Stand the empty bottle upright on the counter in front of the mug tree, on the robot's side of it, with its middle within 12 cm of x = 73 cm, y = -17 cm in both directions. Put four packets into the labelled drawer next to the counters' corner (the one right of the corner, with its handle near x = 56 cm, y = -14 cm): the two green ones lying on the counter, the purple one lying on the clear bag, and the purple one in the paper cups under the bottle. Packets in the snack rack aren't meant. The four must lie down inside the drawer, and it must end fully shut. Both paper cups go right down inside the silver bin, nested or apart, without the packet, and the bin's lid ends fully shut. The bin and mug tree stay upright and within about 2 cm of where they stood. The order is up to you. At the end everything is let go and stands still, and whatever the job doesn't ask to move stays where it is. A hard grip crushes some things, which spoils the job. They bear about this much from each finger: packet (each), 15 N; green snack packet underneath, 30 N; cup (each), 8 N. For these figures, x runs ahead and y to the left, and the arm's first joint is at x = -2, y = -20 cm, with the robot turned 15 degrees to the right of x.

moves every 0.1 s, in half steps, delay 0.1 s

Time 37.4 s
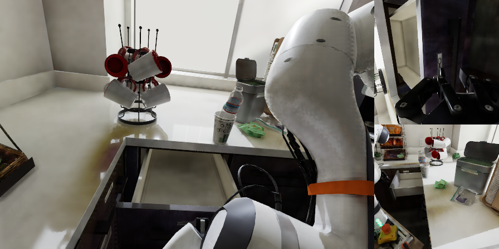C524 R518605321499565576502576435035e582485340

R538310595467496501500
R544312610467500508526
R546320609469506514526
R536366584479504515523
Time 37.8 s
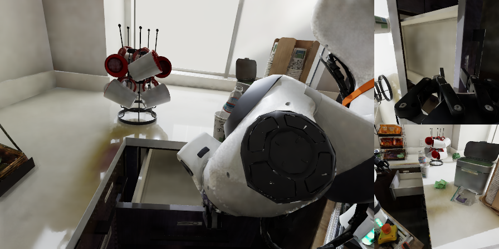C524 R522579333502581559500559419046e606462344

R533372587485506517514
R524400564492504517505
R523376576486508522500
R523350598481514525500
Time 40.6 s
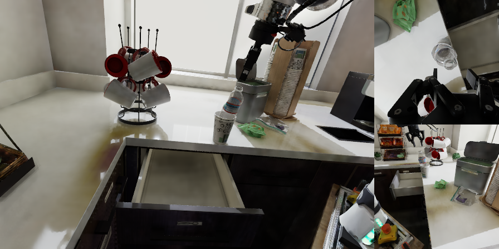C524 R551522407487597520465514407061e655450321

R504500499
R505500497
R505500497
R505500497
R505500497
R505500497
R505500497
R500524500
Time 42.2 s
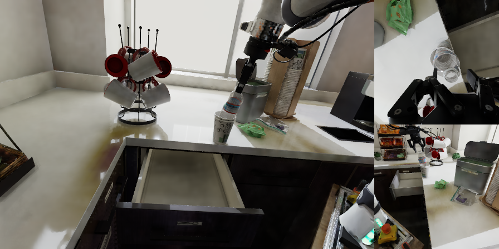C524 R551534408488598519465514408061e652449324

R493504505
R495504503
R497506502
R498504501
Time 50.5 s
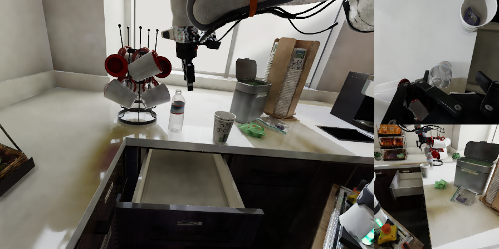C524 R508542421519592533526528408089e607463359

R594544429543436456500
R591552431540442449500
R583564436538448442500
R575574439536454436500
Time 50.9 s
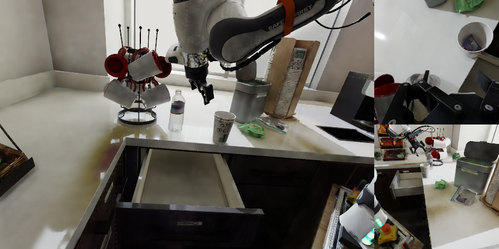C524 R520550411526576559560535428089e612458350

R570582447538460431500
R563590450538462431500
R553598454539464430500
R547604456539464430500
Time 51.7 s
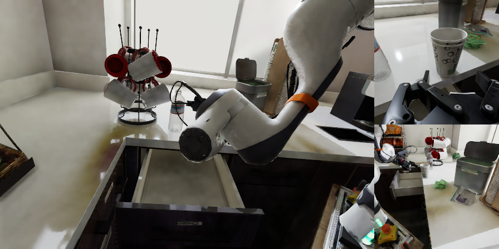C524 R539576397534530589594500465089e597467345

R492498498508498497500
R491488501507502503500
R491488501505502504500
R490490500
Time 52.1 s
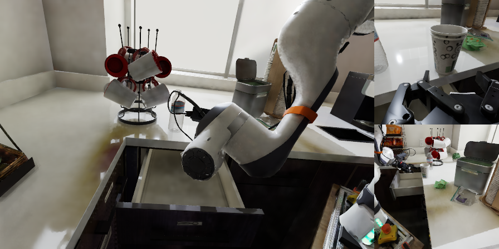C524 R539577397533527590594498466089e595469345

R490494500
R493496497
R496500498
R498504497
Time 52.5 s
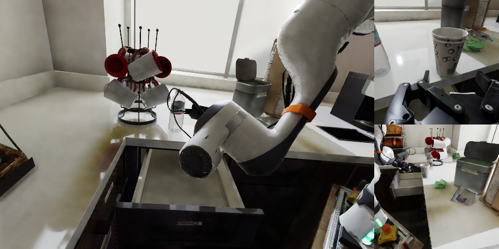C524 R538576398533526591594500466089e595469345

R501504497
R501506497
R502506499
R500504500
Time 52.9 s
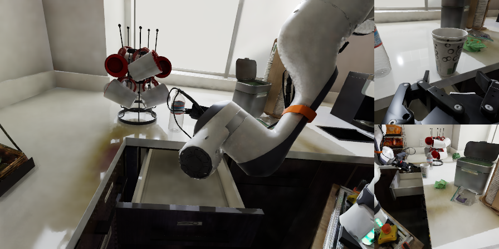C524 R538576397533526591594500466089e595469345

hold
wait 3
R509504523
R518508544
R527512564
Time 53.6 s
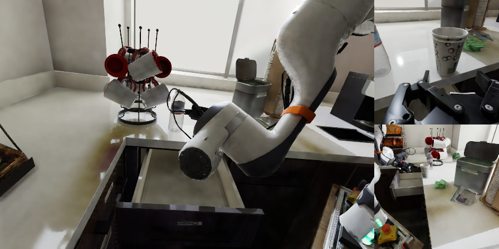C524 R538576399533525591594501465089e594469346

R533518577
R531520571
R528518558
R524514546494496502500
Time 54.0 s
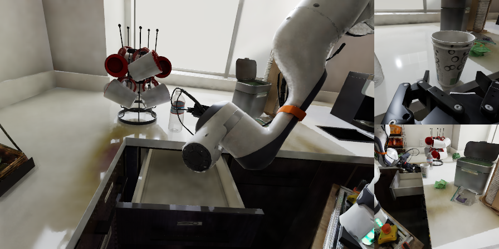C524 R542577409535523591593500464089e595469348

R522512539494496502500
R522508539494496502500
R523506540494496502500
R524506542494496502500
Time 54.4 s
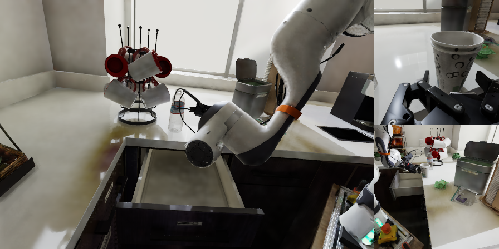C524 R544578415535523591593500464089e595470351

R525504544494496502500
R520502530494496502500
R516500516492496503500
R511500505492496503500
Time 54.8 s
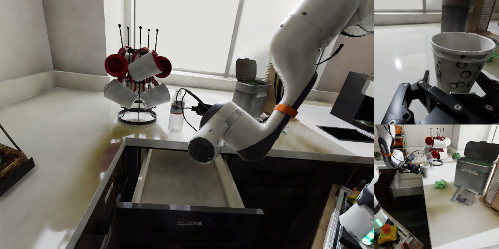C524 R546579421535523591593500464089e596470352

R510498500492496503500
R510498500494496502500
R510498500494496502500
R510496500494496502500
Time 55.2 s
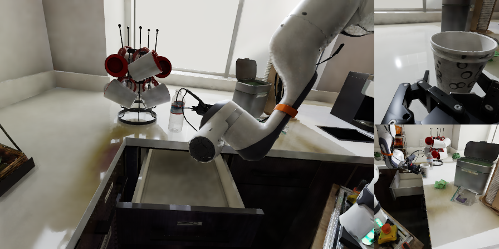C524 R546580420534524591594500465089e597469352

R508494502
R506496501
hold
hold
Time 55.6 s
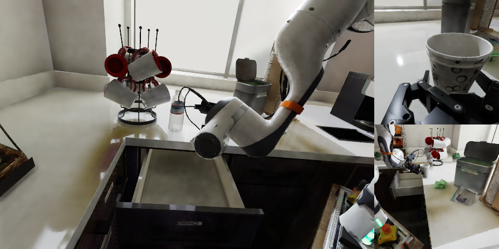C524 R547579420533526591594500466089e599467352

R497504502
R497504502
R496504501
R496504501
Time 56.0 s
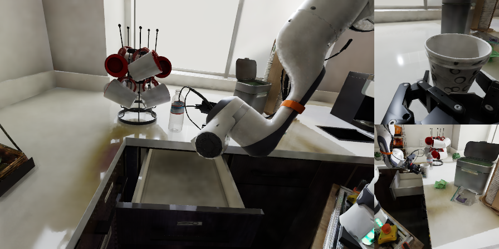C524 R547579420533526591594500466089e599467352

R496504501
R496504501
R496504501
R496504501
R496504501500502500486
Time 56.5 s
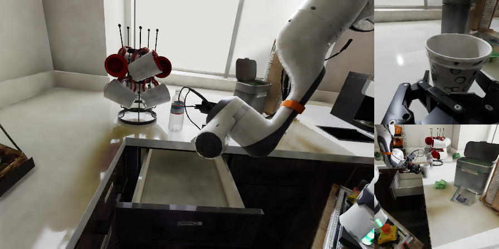C524 R547579420533526591594500466089e599467352

R496502501500502500486
R498502501500502500488
hold
hold
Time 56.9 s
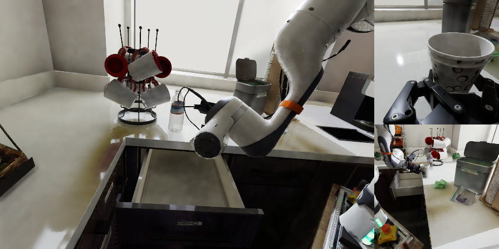C524 R547579421533526591594500466075e599467352

hold
R503480498
R503462498
R503434498
R508408497
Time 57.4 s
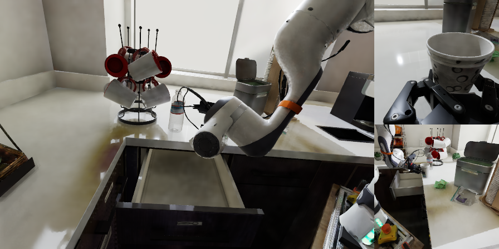C524 R546578421533526591594499466075e600466352

R511394495
R516392492
R521418488
R525448488
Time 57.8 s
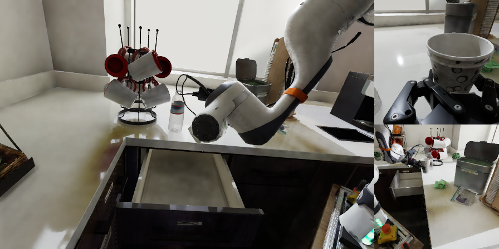C524 R544565422533526591594500466075e604462350

R527474486
R526488485
R524492486
R520490486
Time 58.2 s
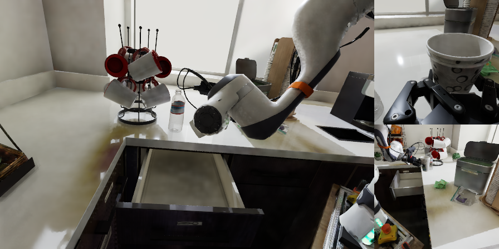C524 R545563422533526591594499466075e607460349

R517486489
R512486492
R508490494
R504494499
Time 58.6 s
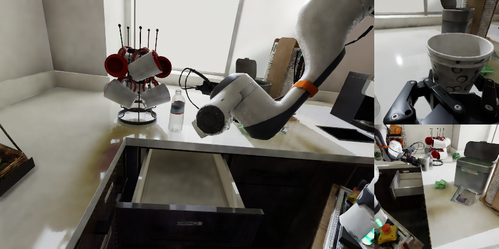C524 R547562421533526590594500465075e608460348

hold
hold
R497504502
R497504502
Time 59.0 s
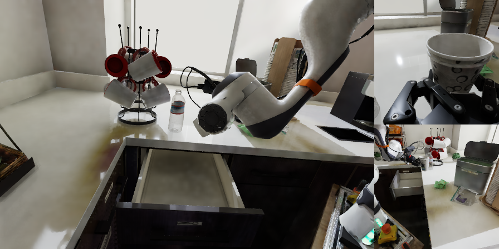C524 R547561421534526590594500465075e609459347

R497504502
R497504502
R496504501
R496504501
R496504501
R475500481496490501500
R455498463489480502500
R414490423479460505500
R385478395470444506500
R367480373466436514500
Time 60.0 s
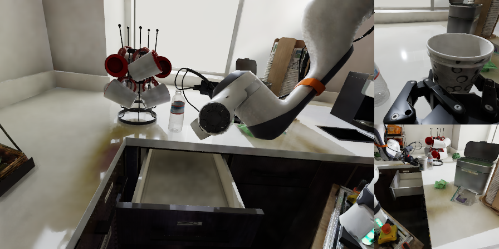C524 R537563412521535591598498478075e611458346

R364486365466436521500
R372514369467454544500
R376542379468470563500
R381574393465484577500
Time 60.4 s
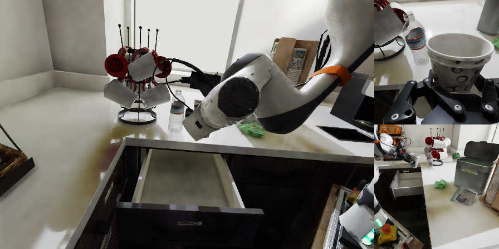C524 R516563392490552585599514503075e615455342

R383602403463492584500
R400626428463508584500
R413642450463522581500
R429650481464536578500
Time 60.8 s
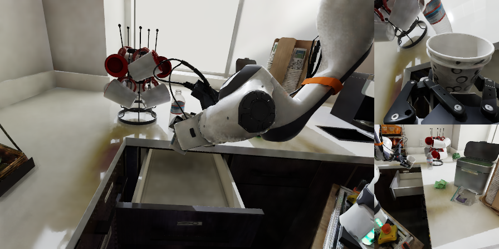C524 R502577380468557576585552496075e609459344

R435656501464544575500
R446656517464548575500
R455652526465550572500
R467636530466550574500
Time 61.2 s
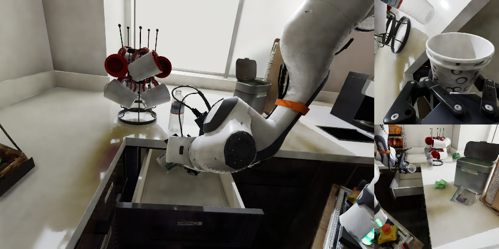C524 R497598381466558574557575467075e596469349

R476622529468550573500
R483596524472544565500
R487574521475538556500
R487544513485524539500
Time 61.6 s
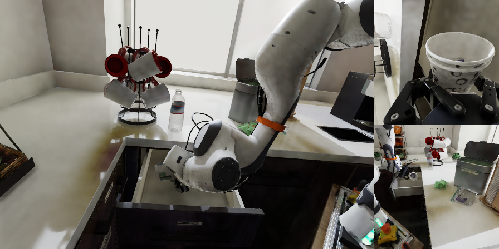C524 R496614385466559573521581445075e587479352

R488522508493512524500
R488508503497504514500
R491502501501500509500
R493502500502500506500
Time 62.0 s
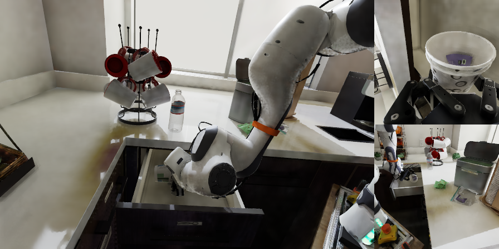C524 R495616386466559573511580441075e585481354

R496504501
R496504501
R497504499
hold
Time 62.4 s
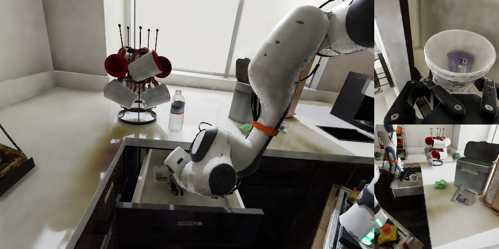C524 R495616386465558573510580441075e585482353

hold
hold
hold
hold
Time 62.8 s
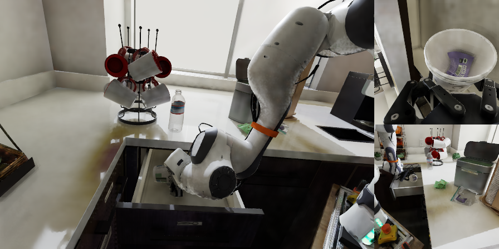C524 R495616386464557574509581442075e584482353

hold
hold
hold
hold
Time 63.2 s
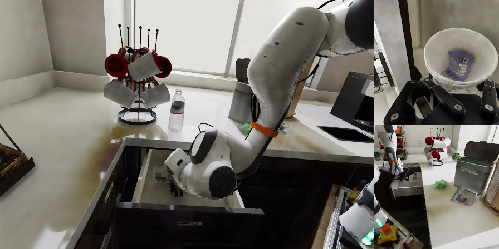C524 R495616386464557574509581442075e584482353

hold
hold
hold
hold
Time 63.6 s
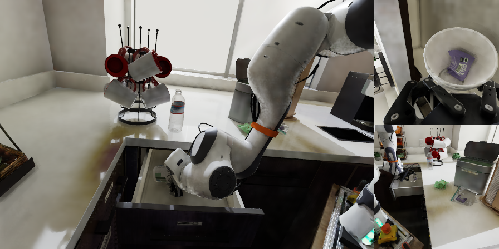C524 R495616386464557574509581442075e584482353

hold
hold
hold
hold
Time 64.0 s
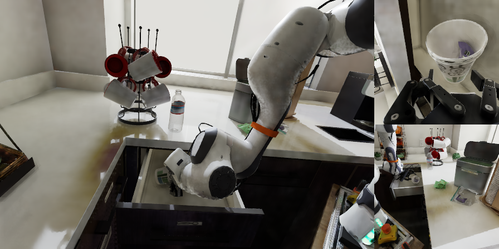C524 R495616386464557574509581442075e584482353

hold
hold
hold
hold
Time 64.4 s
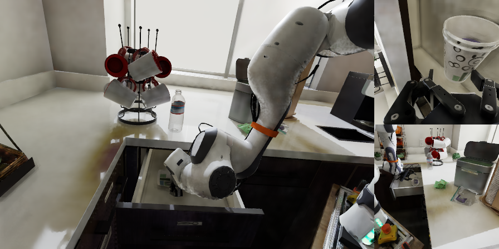C524 R495616386464557574509581442075e584482353

hold
R512484489497500499514
R521466478497500499514
R529468478474510494512
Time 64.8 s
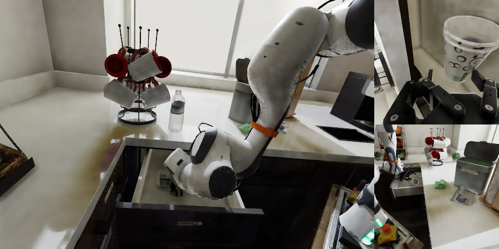C524 R495616386464557574509581442086e585481353

R538474481453522488500
R542484493432530481500
R543490507422532481500
R536494510425528483500
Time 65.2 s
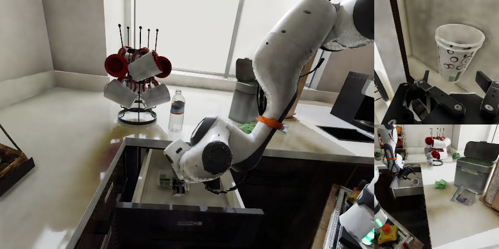C524 R500615383480578559504561421089e590477357

R527498508436522488500
R515500497458512492500
R504500488476504497500
R496498481487500499500
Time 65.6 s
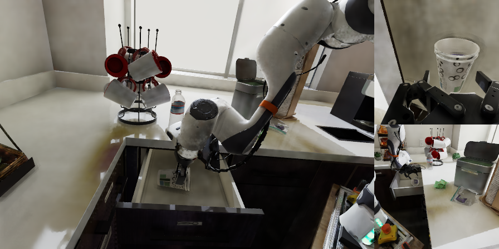C524 R504615387490591540497540408089e595475365

R494498480493498500500
R496500483494496499500
R498500489
R498500494
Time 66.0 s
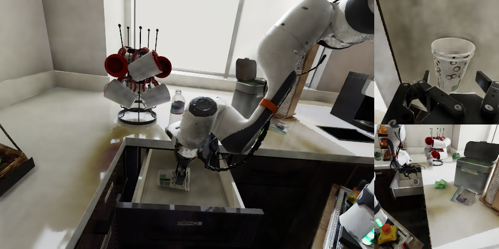C524 R504615385490592538497538408089e595475365

hold
hold
hold
hold
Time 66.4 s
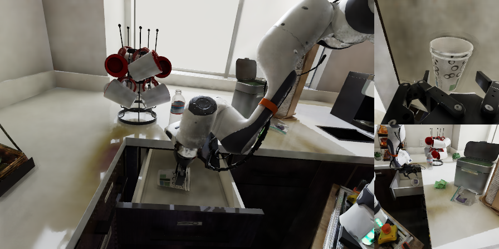C524 R503615384489592537498537407089e595475366

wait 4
R499514506
R498526511
R496540515
R490548521
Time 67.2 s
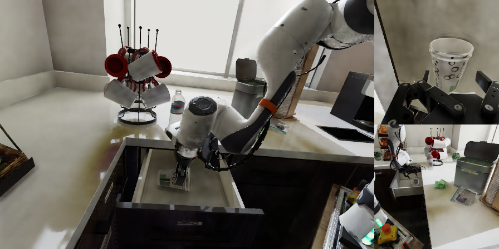C524 R504617384490593536498536407089e595476366

R484552526
R480554528
R479554529
R476552529505500504500
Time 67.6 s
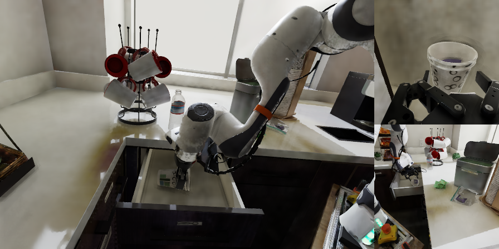C524 R505624387491593535498535406089e593480369

R477538523505500504500
R477524516506500505500
R480512509506500505500
R481506508506500505500
